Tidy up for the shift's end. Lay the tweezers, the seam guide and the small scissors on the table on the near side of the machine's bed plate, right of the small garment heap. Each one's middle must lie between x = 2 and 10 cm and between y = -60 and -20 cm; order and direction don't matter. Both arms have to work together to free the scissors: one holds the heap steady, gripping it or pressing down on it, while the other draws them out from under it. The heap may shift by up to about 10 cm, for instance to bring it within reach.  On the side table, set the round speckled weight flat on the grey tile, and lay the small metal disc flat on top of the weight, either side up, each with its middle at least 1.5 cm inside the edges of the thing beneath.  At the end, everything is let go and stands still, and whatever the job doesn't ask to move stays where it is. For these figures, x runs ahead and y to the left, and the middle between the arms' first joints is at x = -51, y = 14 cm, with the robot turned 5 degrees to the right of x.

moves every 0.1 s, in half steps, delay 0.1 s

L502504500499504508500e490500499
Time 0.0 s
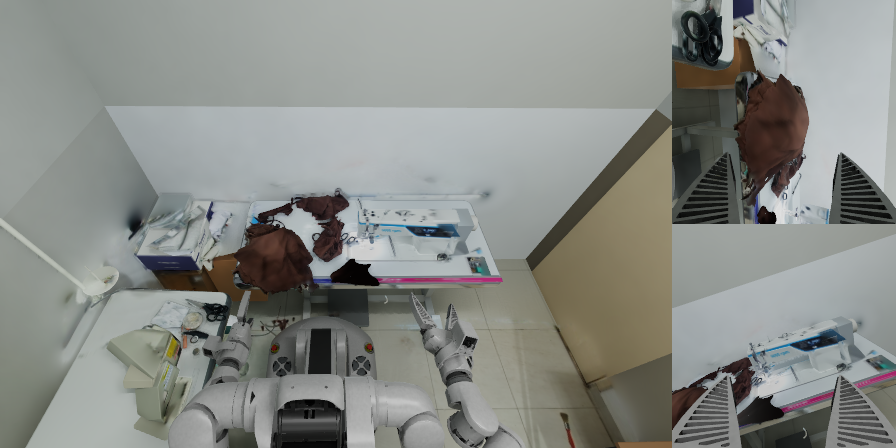C550 R581714357502533594595529488119e580749237 L433765376501537593503407537119e446728212

L505518495497518527500e463502497
L509536491495536553500e427502497
L508560485491552576500e396500503
L491578479487564592500e372496512
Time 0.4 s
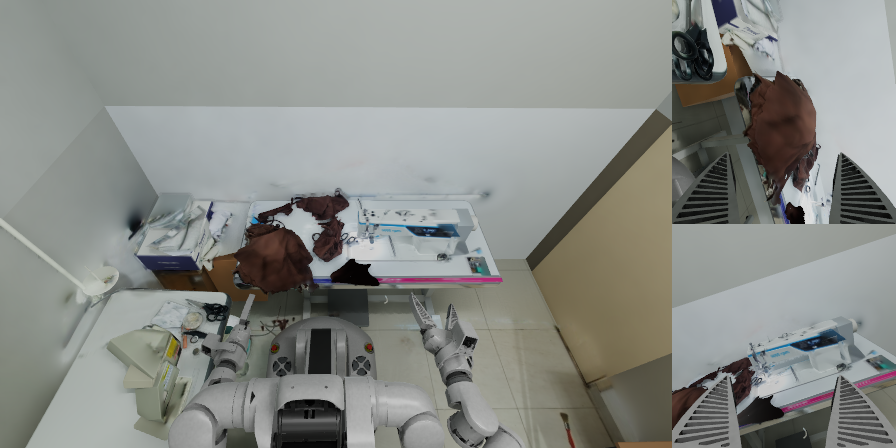C550 R581714357502533594595529488119e580749237 L432771374505541591533413537119e437728212

L456590471482568599500e360488526
L408586473478566601500e360482538
L358568479474556600500e367474547
L328532491475542592500e382470553
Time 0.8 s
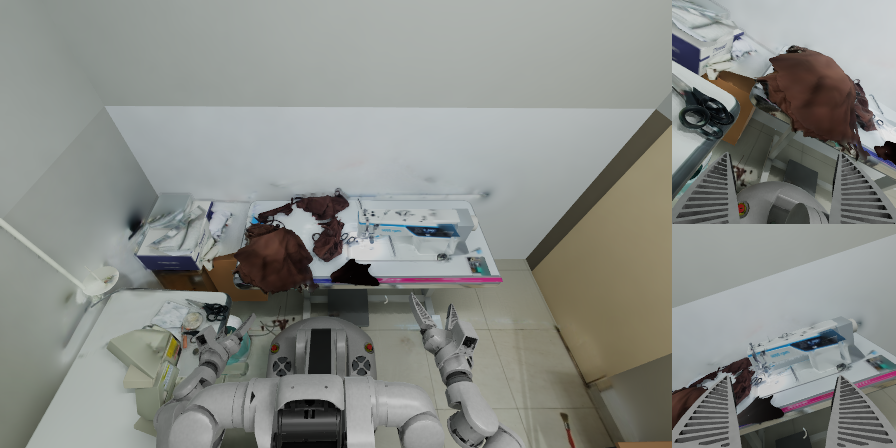C550 R581714357502533594595529488119e580749237 L417787369508559581592464517119e411725216

L325496504480530579500e404468550
L352474510485518560500e431474543
L406474510492508535500e459484527
L464488504498504512500e483492512
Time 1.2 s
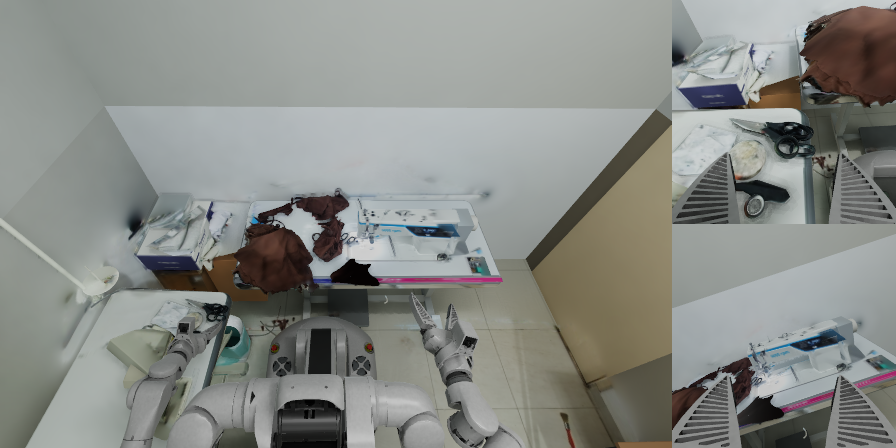C550 R581714357502533594595529488119e580749237 L385787369489568572599514501119e394720224

L492498501
hold
L496500500
hold
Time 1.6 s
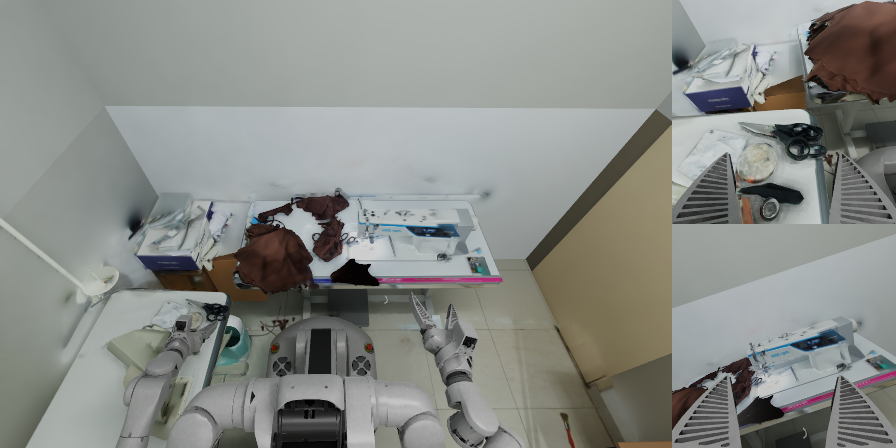C550 R581714357502533594595529488119e580749237 L382786369488568572599517500119e393719226

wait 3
R502496502e502502502
R509488507504500503500e505506511
R518476516511498507500e509512523
R532462526515498508500e517518536
R539456537517496510500e526518547
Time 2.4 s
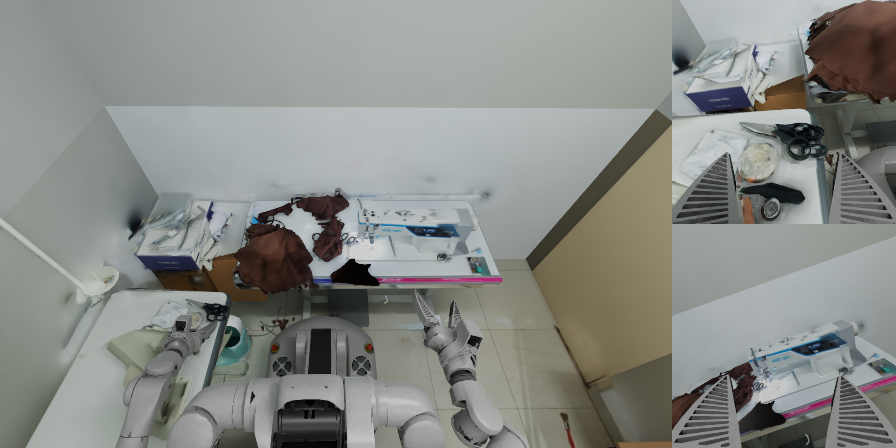C550 R584712359501529596594532489119e582750240 L382786369488568572599517500119e393719226

R548452548520496514500e531520557
R556454558520496516500e531520569
R563462569518494518500e534520576
R565476585514494518500e535516584
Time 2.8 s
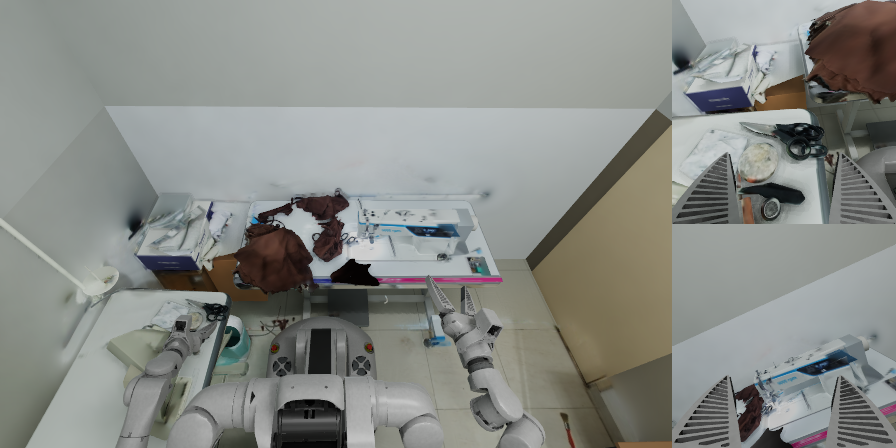C550 R594705369496518598591542496119e587754251 L382786369488568572599517500119e393719226

R563492601510494517500e533512589
R557508616506494515500e532508593
R548528629502494514500e528504593
R540550638495494509500e526498594
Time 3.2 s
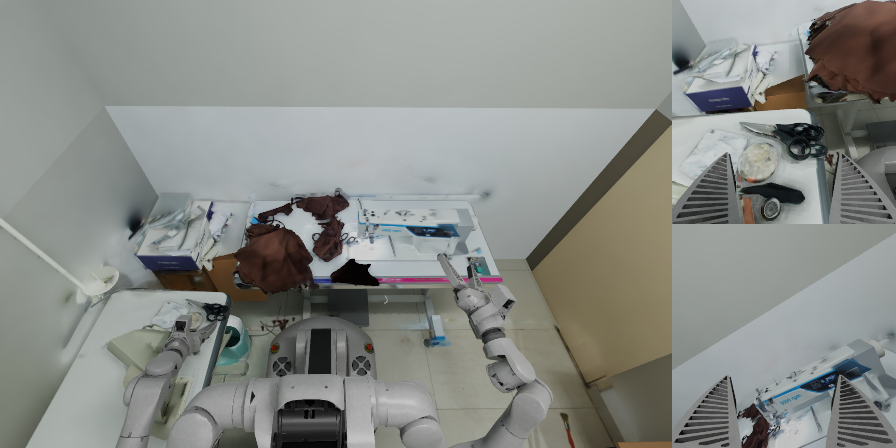C550 R606708390490513599585552502119e593756268 L382786369488568572599517500119e393719226

R528570644488494503500e526492592
R520588645484494498500e525486590
R515604639481496492500e521482584
R514620627478496487500e520480576
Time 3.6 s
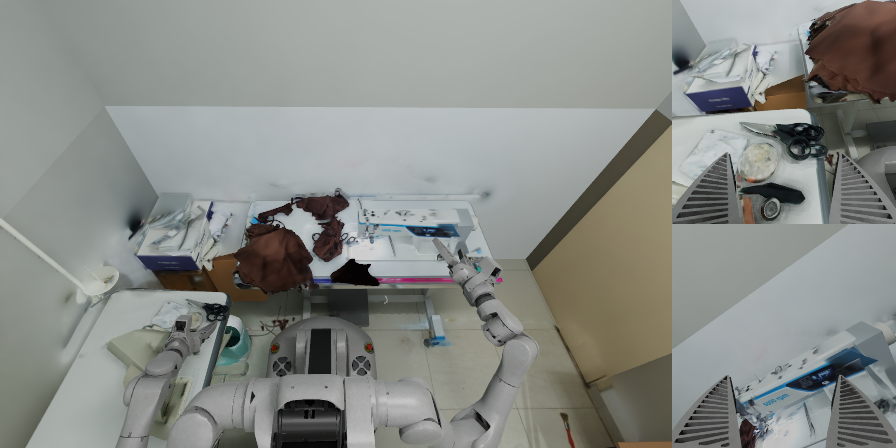C550 R610727419485524596584554499119e598755285 L382786369488568572599517500119e393719226

R516628611473496481500e519474570
R528632593473498475500e520472566
R541630573472500471500e519472556
R551626552472500469500e518472548
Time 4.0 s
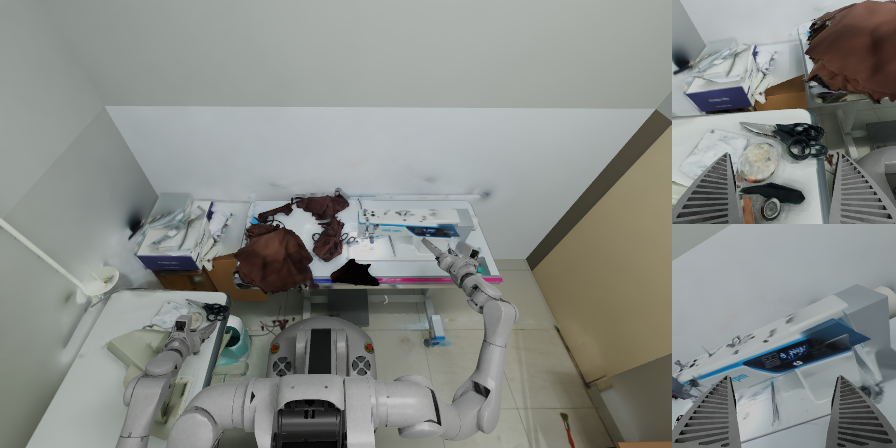C550 R613758439488546588591540492119e601751297 L382786369488568572599517500119e393719226

R565614534474500467500e517472542
R573598519476502469500e515474536
R578580508478502470500e514476529
R575564501482502472500e513478523
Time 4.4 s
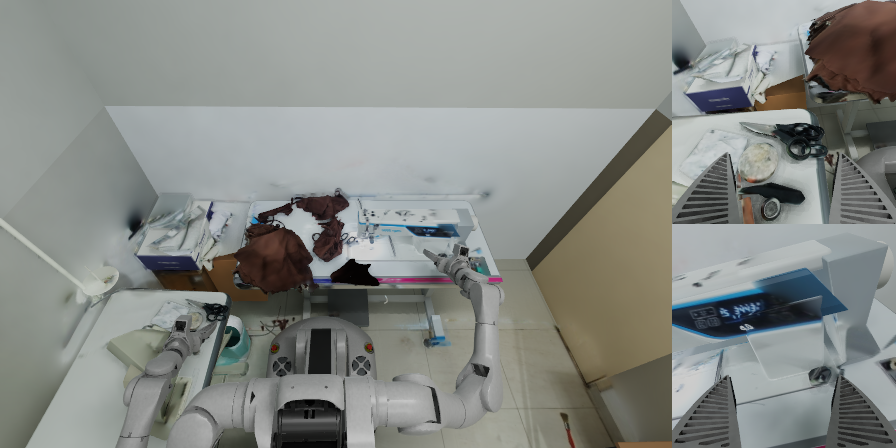C550 R625783444500564577598516486119e603746305 L382786369488568572599517500119e393719226

R568544495485502478500e510482517
R552530496490500483500e508486513
R534512498495500491500e505490509
R514502500e502496504
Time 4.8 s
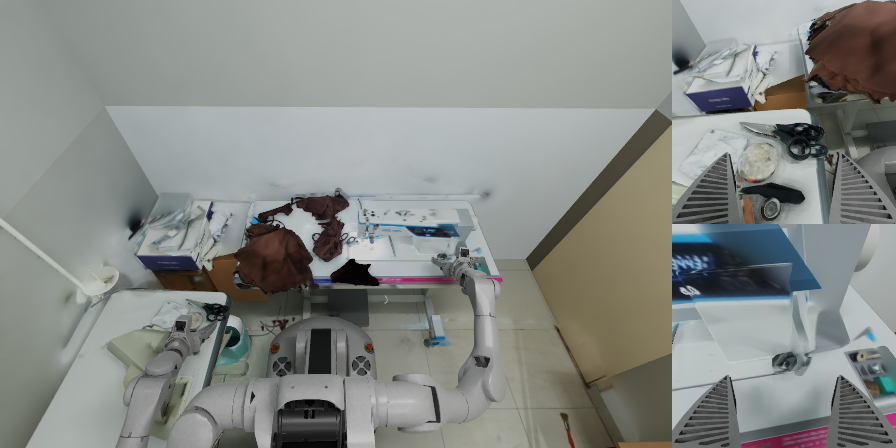C550 R637793442510570570599501485119e605743308 L382786369488568572599517500119e393719226

R504496503
R500498504
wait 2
R502496504
R500498502
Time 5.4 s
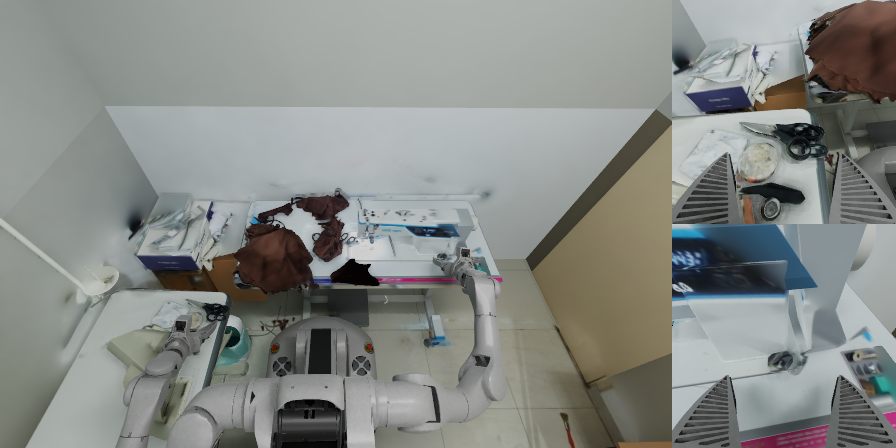C550 R638794442511571570599500485119e605743308 L382786369488568572599517500119e392719226

hold
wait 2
R501504506498498500494 L495506505492508501500
R501508510498494500494 L487512510486516502500
R504506516500492500490 L488518514482520500493
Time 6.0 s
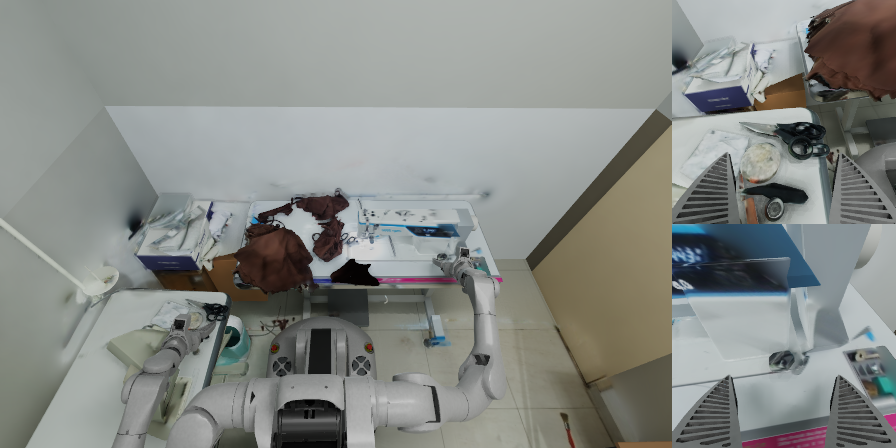C550 R637795443510571570599500486114e606742309 L380786370490570570598518496119e390717228

R506504515500492498494 L490520513482520500493
R506504513498492500490 L489520511482520500492e443438558
R508502515500494500494 L487520512482522500500e447434559
R510502517500494500490 L491522511482522500494
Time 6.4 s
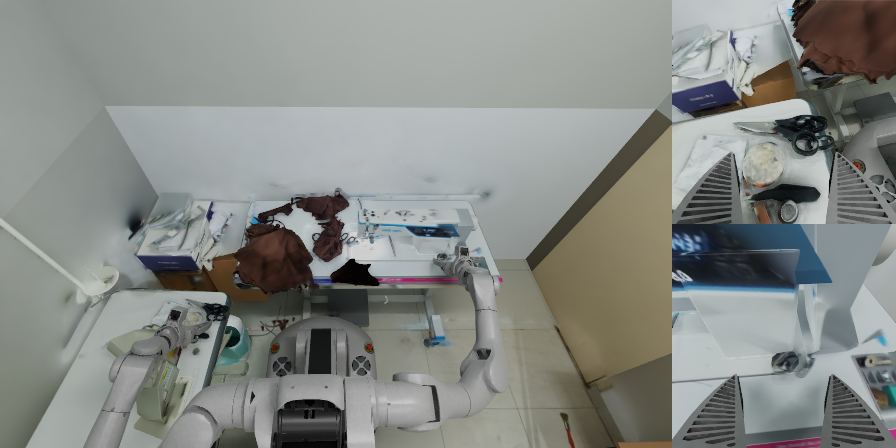C550 R637797445505572569600500492101e607739311 L377789373499578563597517481109e379708239

R504506516500492500493 L485520512482520502500
R506502515500492500489 L485518512482520500494
R506502515500494500494 L486518514482522500500
R506502517500494500490 L486518514482522502493
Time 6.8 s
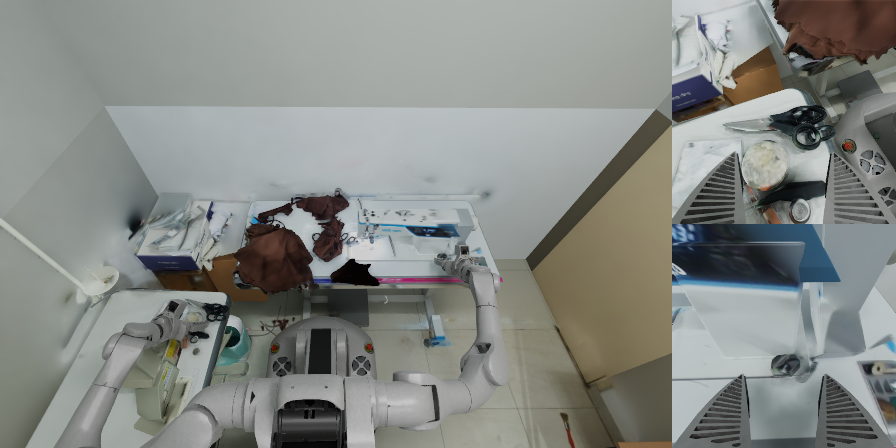C550 R638800448501573569600500498086e607737314 L375793375507585552593513465101e371698251

R504502518498492500493 L485518512482520502500
R506502517498492500489 L485518512482520500494
R506496519500494500494 L485518512484520500500
R504494514 L491512509490514501500
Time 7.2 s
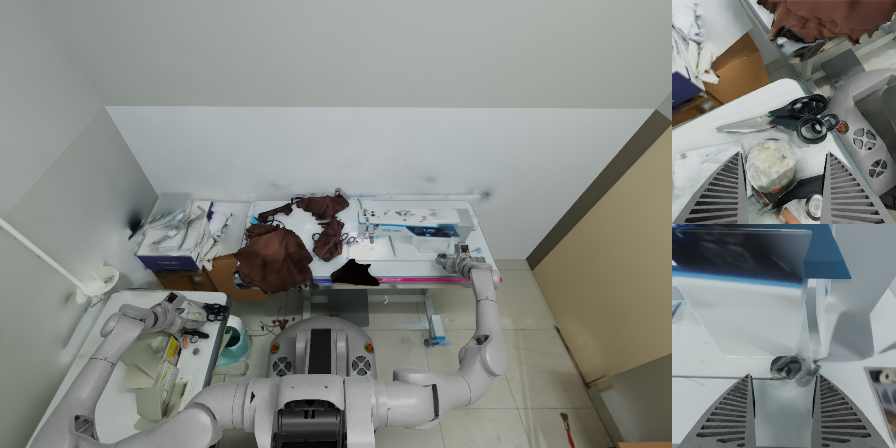C550 R638802450498574567600500504072e607735319 L371796377514591540587508451093e368691265

R501498512502496500495 L493512507490512501500
R499506510500496500495 L493512507488514501500e500500546
R499504510500496502500 L493512507490512501500e500504544
R500500512 L492500519494510499492
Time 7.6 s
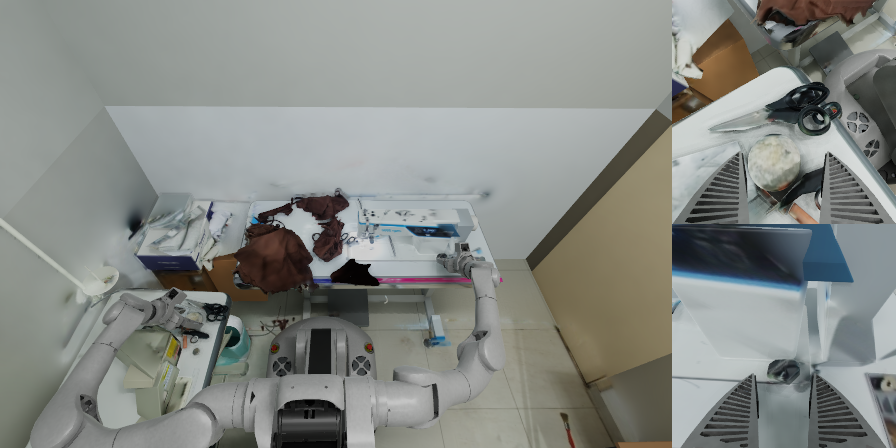C550 R639803452496574567600499506065e606734321 L369799378516594531582505443092e367689275

R501502512 L492506513492512499492
R497504510500498500500 L491510509492512501500
R497502508 L493508507494508501500
R497500508500498502496 L496510502494504501500
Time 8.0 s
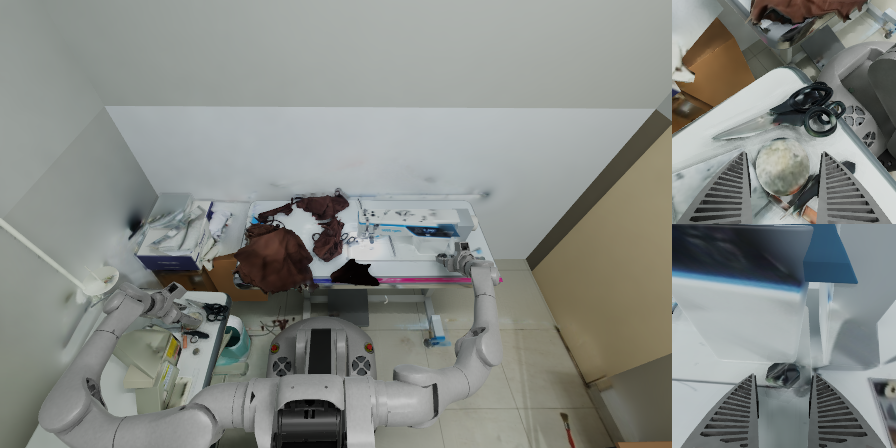C550 R639803454495574567600499508065e605733324 L368800381519595525577502437084e368687282

R497502506 L498512500
R499502508 L502512500498502500500e501510506
R499502506 L502512498e500512504
R497502506 L500496514
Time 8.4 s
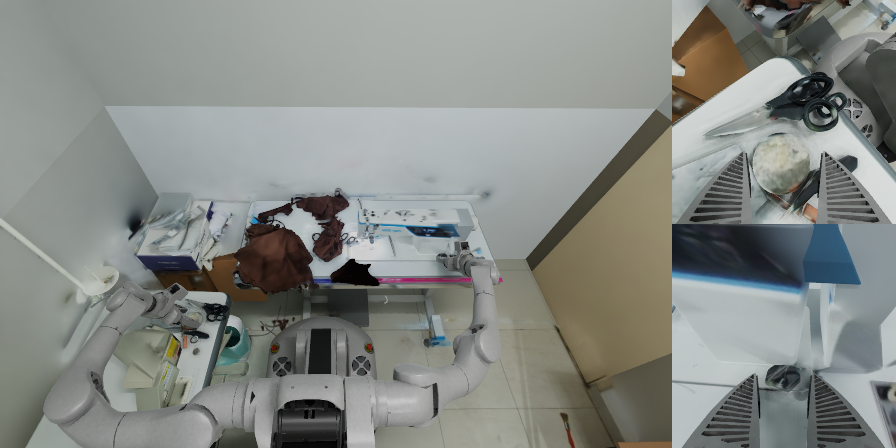C550 R639804455494574567600500509061e604733326 L367803379519596522576500435084e369687286

R497502504 L499502506500502500500
R497502504 L500506502
R499502504 L504506500
R498502502 L506506499
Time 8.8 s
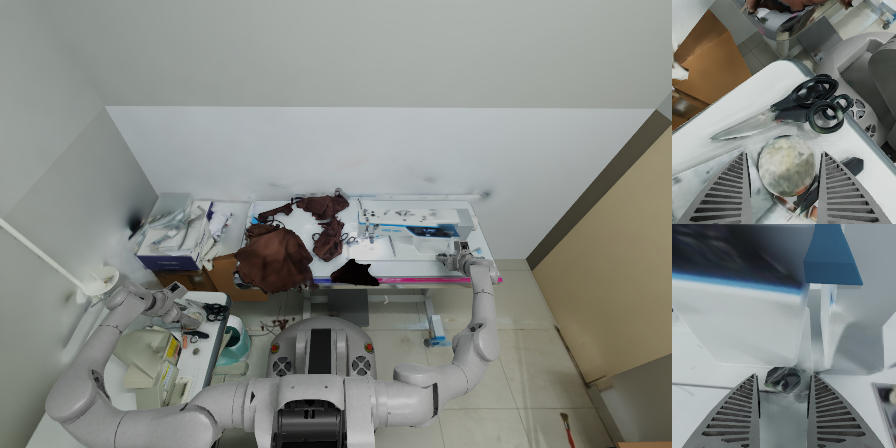C550 R639804456494574567600500509061e603733327 L367803381518596522576501435084e369687287

R498502502 L504506500
R496502502 L504506500e498514496
R497502504 L504508500e497516494
R499502504 L500494512
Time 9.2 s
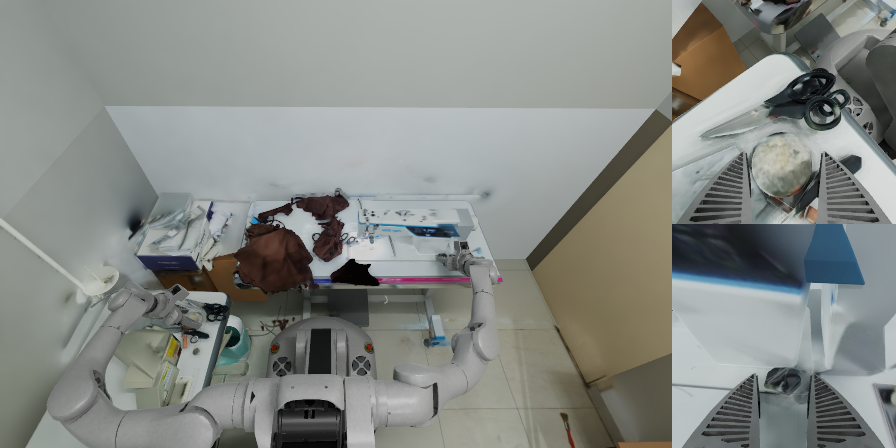C550 R639805456494574567600500509061e603733327 L367806380519596521575499434084e369688287

R499502504 L499498508
R497502504 L500506498
R497502504 L500506500
R496502502 L502506500
